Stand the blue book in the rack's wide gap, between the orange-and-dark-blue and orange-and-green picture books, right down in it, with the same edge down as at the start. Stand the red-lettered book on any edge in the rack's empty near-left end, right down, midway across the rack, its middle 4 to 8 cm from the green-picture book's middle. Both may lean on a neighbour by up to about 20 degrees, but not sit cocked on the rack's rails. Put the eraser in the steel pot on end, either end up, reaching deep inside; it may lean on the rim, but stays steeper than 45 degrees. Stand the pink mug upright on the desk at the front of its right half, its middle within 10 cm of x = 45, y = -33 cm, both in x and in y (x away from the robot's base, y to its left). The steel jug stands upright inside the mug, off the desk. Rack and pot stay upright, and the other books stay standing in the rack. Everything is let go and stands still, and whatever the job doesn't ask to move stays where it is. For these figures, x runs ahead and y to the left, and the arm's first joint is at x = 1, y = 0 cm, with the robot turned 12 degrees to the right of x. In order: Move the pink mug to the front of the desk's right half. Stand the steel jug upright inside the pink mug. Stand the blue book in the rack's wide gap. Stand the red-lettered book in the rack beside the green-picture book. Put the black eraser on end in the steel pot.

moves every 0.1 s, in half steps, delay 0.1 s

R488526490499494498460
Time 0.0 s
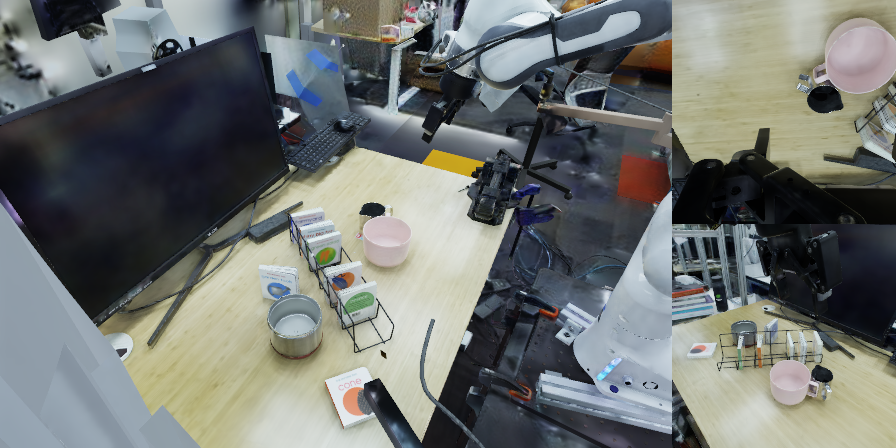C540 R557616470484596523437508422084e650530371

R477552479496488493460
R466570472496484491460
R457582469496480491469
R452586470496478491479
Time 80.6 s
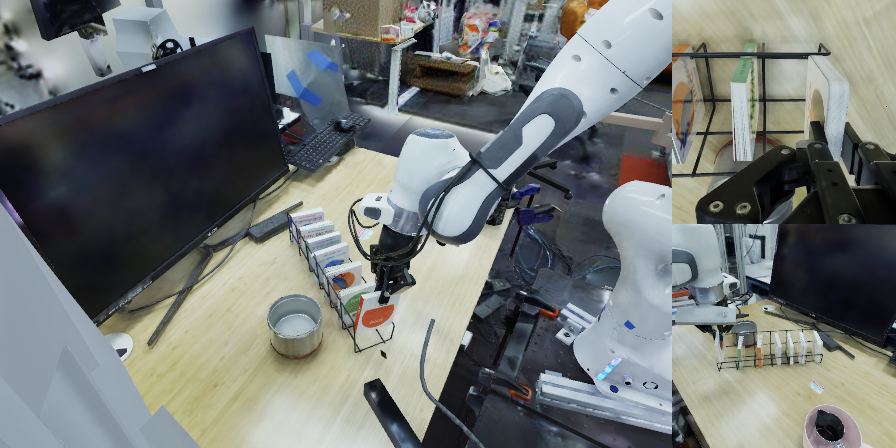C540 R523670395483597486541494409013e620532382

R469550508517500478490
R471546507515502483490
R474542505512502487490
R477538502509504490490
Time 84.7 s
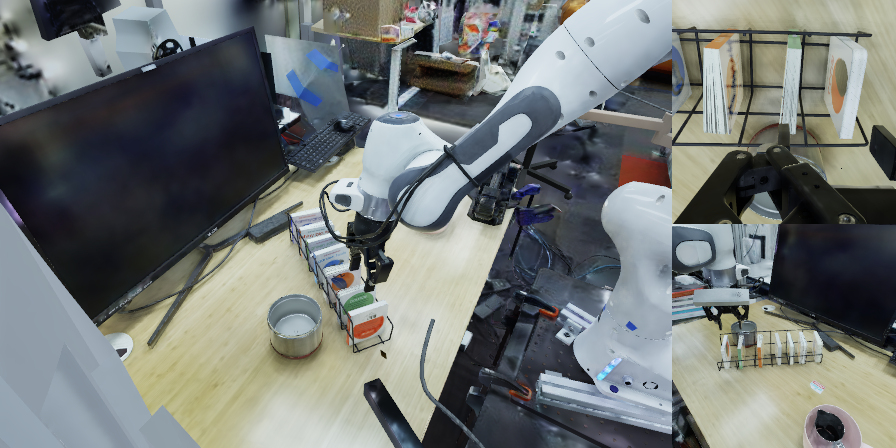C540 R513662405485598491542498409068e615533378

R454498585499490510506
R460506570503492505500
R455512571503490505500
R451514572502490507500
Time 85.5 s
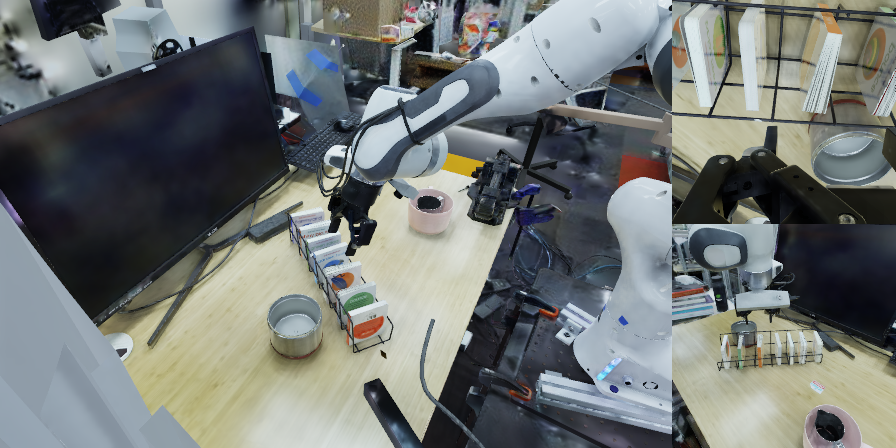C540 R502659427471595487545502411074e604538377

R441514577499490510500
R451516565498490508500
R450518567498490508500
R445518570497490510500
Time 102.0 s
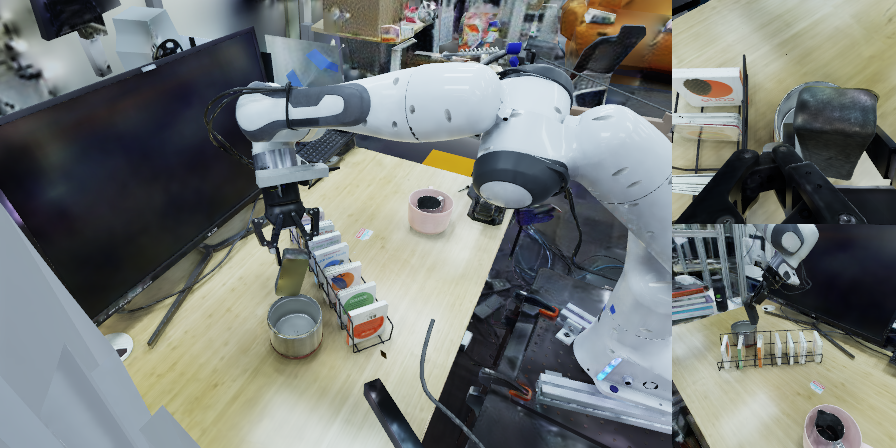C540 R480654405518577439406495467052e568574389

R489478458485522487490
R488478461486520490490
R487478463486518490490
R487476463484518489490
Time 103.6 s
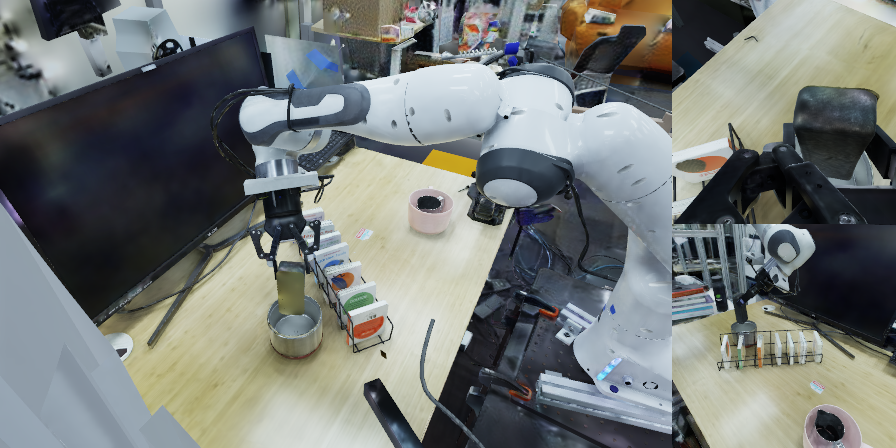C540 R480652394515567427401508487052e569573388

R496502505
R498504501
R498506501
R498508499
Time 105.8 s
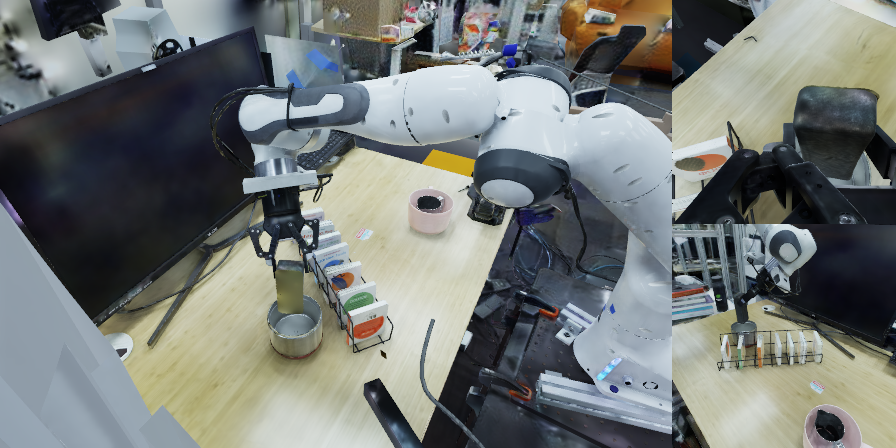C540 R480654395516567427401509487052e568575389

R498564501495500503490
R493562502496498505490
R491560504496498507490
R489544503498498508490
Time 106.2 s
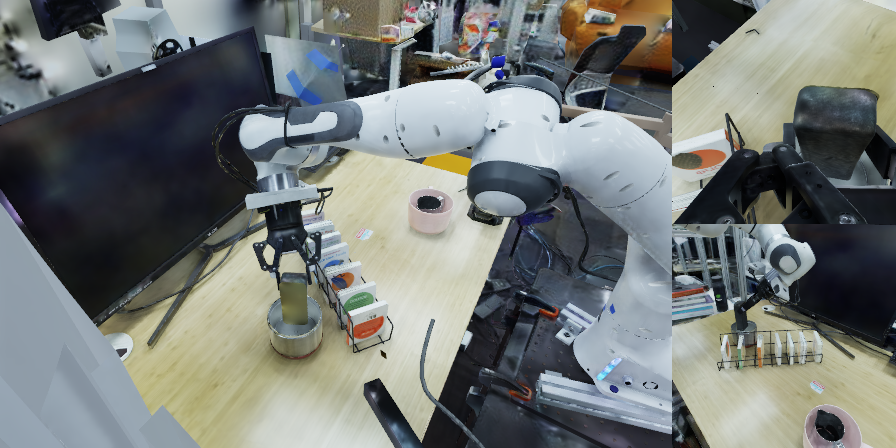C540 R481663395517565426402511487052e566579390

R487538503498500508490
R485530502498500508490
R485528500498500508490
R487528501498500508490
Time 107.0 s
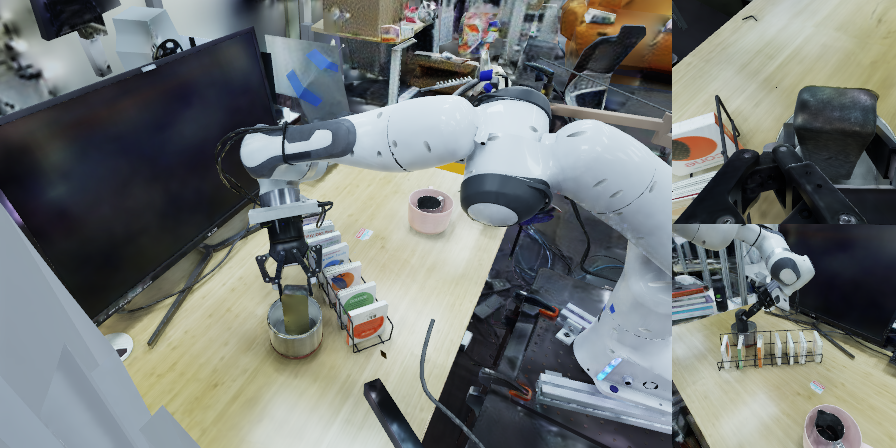C540 R481670395518564426402511487052e565583390

R487518501498498508490
R487516501498498508490
R485514500500500508490
R487510501500500508490
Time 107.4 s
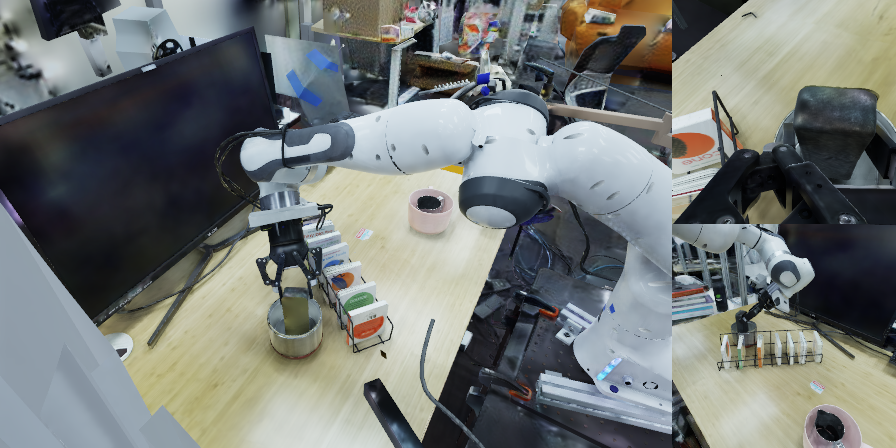C540 R481672395518564426402512486052e564584390

R487508501498500508490
R488506499498500508490
R488506499498500508490
R490504499498500508490
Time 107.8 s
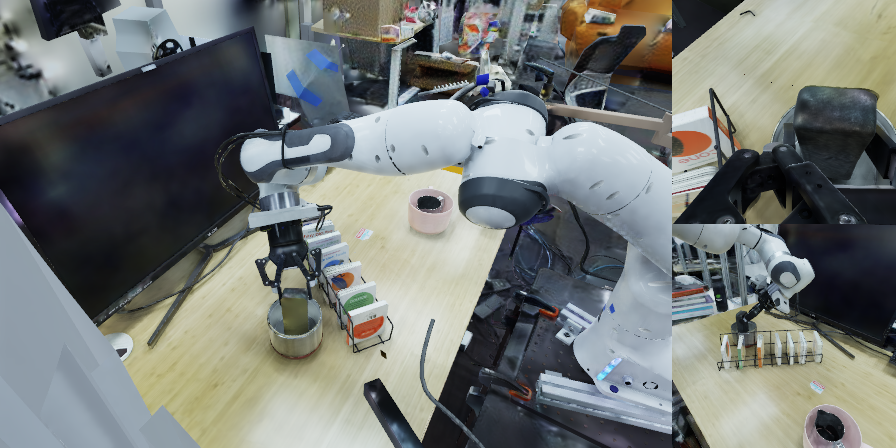C540 R480672395517564425401510486052e564585391

R494502500
R496502501
hold
hold
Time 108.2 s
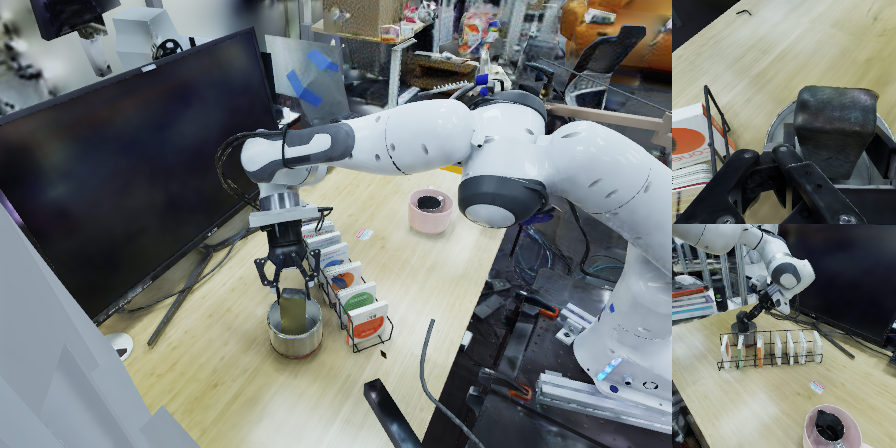C540 R480673395516564425401508486052e564585391

hold
hold
hold
hold
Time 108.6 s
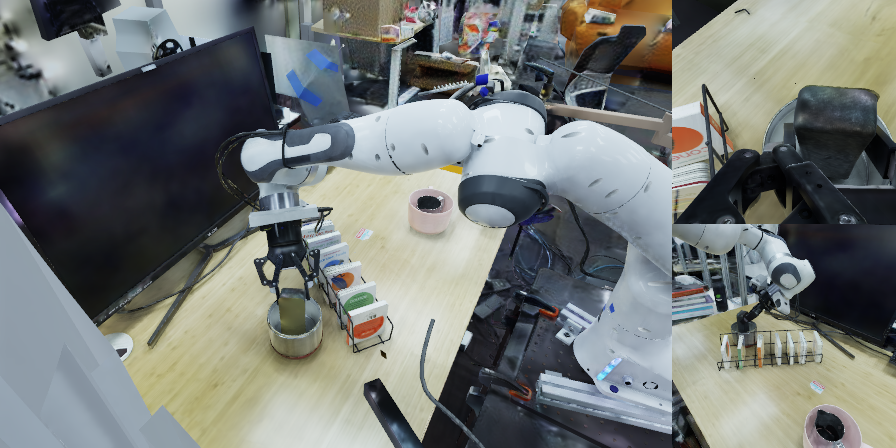C540 R479673395515564425401507486052e564585391

hold
hold
R502502499500500500527
R502502499500500500527
R502502499501500498527
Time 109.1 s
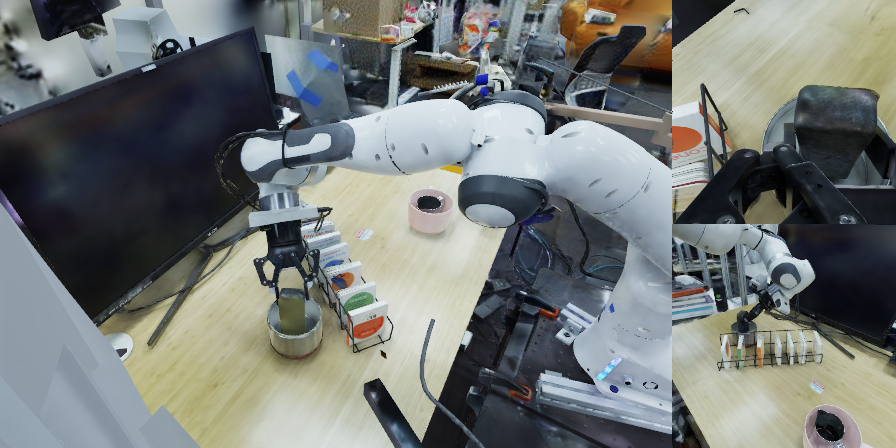C540 R479673396514565425401507487059e564585391

R507498498501500498519
R509496498499498498510
R508494500
R508494500
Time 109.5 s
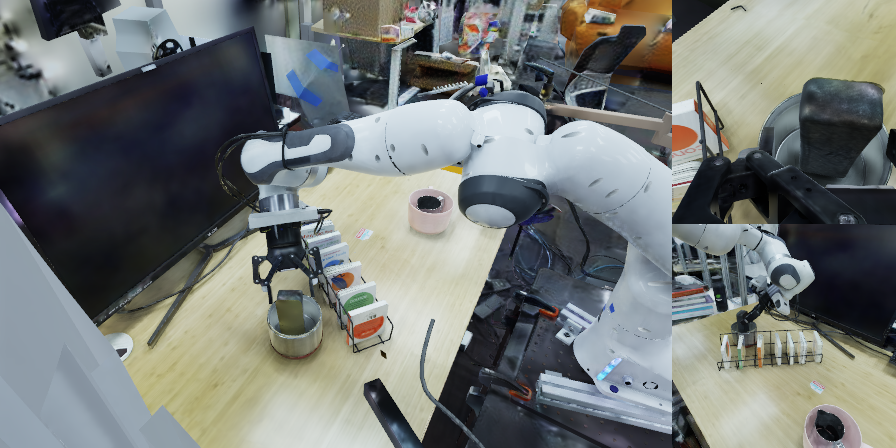C540 R479674395514565425401507487078e564585391

R506494500
R506494500
R506494500
R506496502
R503496503
R503496503
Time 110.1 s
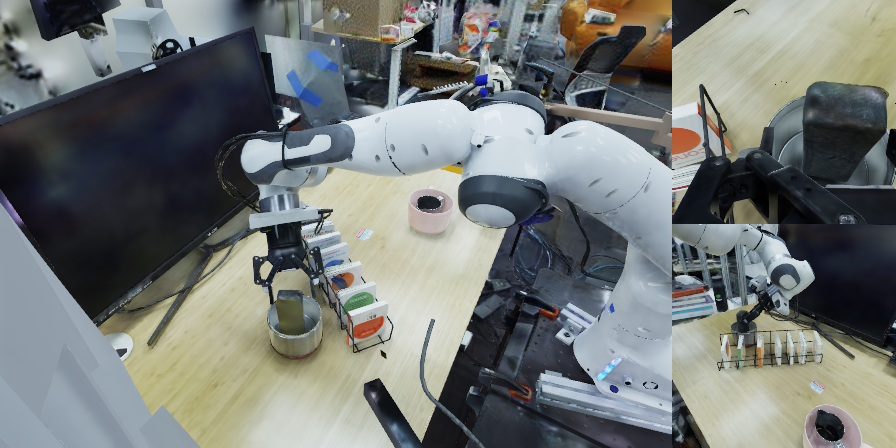C540 R480673395515564425401507486078e564585391

R501482504
R498466506
R497434510
R496406513
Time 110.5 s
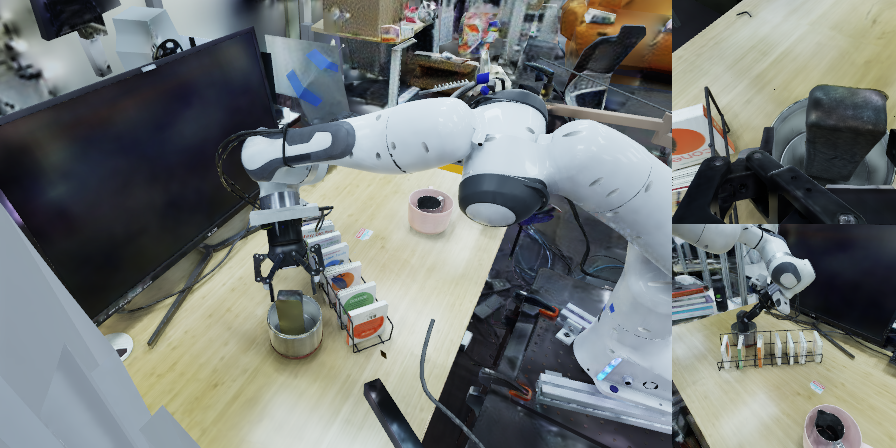C540 R480671395515564424401507486078e565584392

R496394515
R496394515
R497428512505502495500
R498464508504502495500
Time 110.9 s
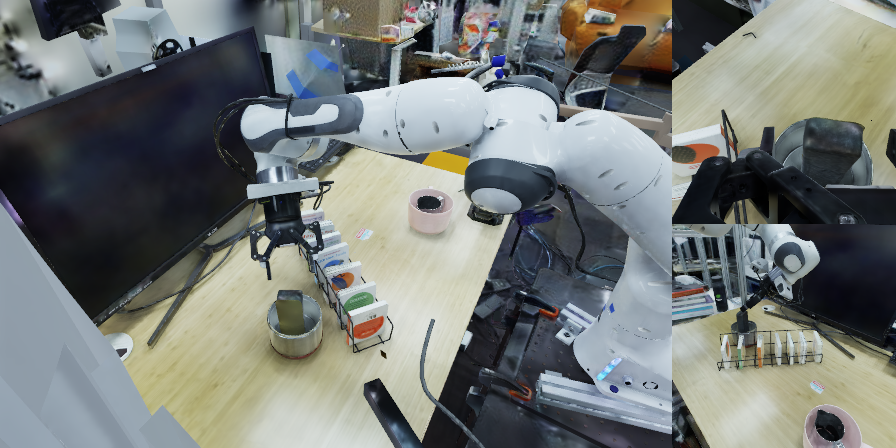C540 R479654397515564424401505485078e567578392

R498492506504502495500
R499506504504502495500
R499508504504502495500
R499508504504502495500
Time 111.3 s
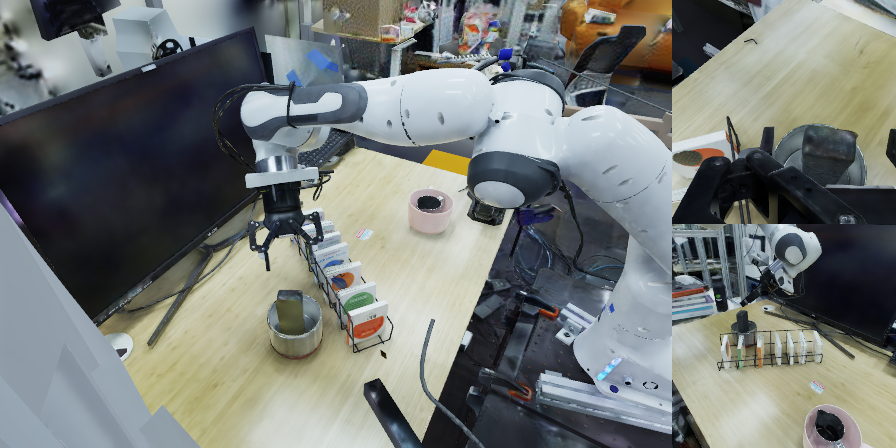C540 R479652397515564425401505485078e568577392

R497506503
R496506501
R494504500
R494504500
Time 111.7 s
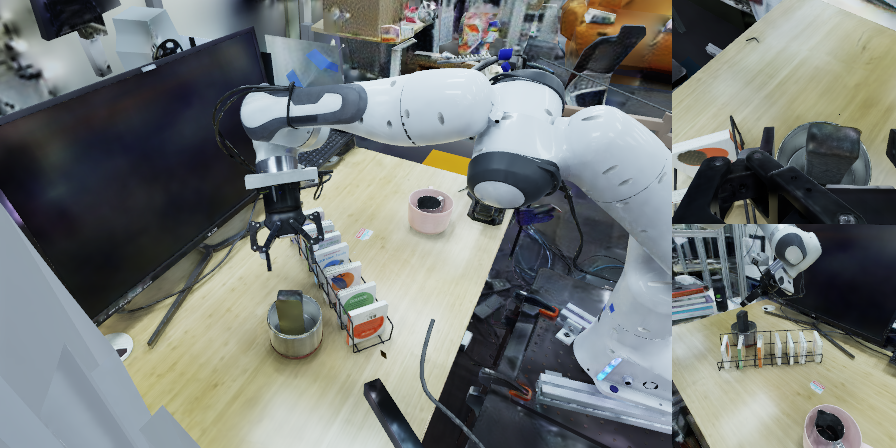C540 R480653398516564425401508486078e568577392

R494504500
R496502501
hold
hold
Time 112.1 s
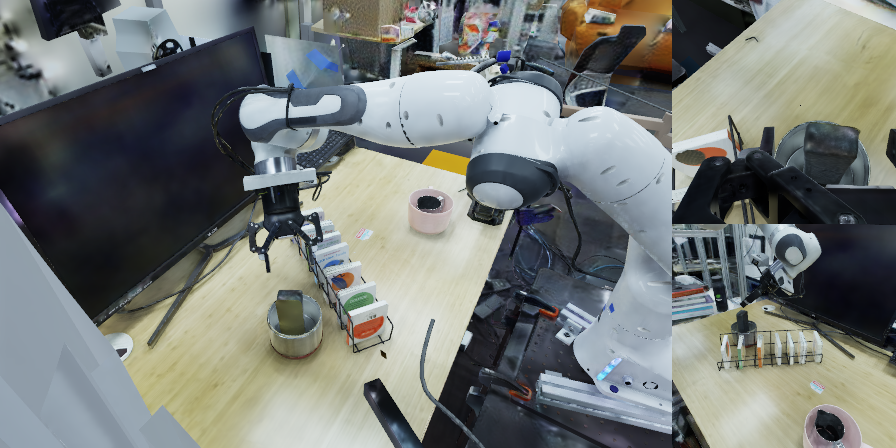C540 R479653398516565425401508486078e567578393

hold
hold
hold
hold
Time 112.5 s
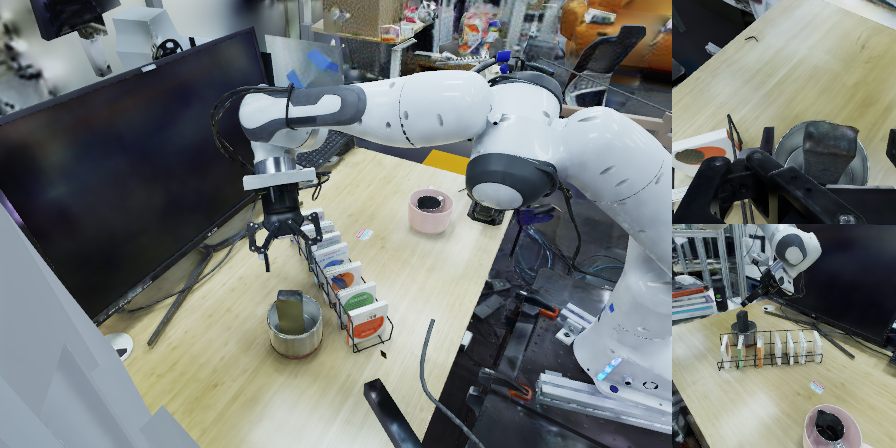C540 R479653398516565425401507486078e567578393

hold
hold
hold
hold
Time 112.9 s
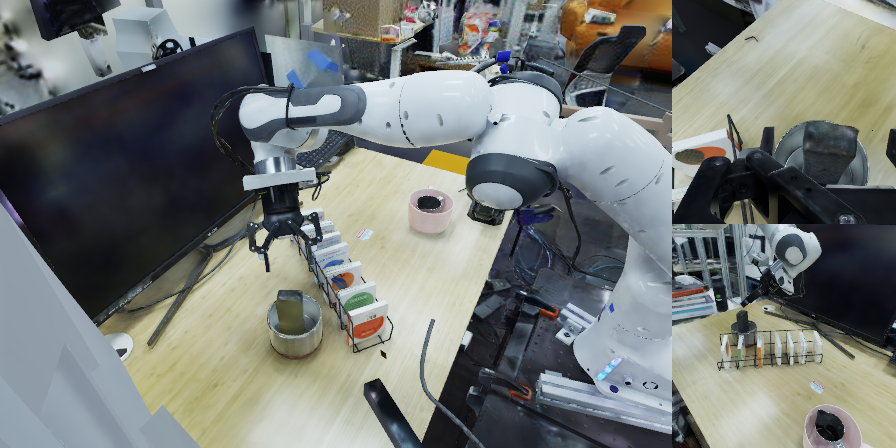C540 R479653398516565425401507486078e567578393

hold
hold
hold
hold
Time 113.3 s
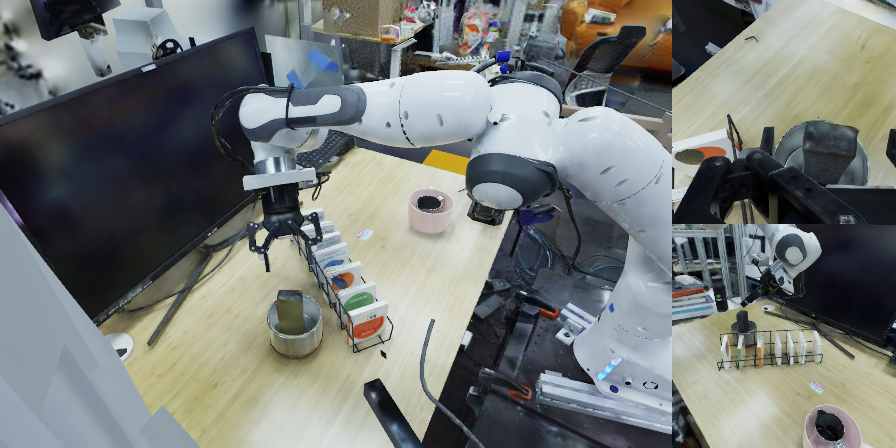C540 R479653398516565425401507486078e567578393

done
